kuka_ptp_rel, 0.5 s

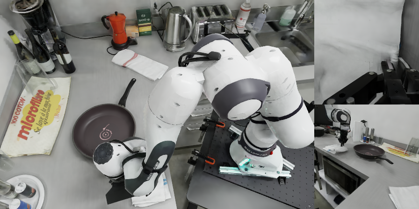R joints 34 35 1 -122 0 148 90, 427 304 30, -12 -7 -99, 81 57 -14, 10. Camera 220 507 976, 22 -55 -81, -93 -38 0

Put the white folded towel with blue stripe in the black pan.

PTP_REL {A1 -0.01, A2 -0.09, A3 0.02, A4 -0.12, A5 0.09, A6 0.06, A7 0.07}
GRIP(0.0)
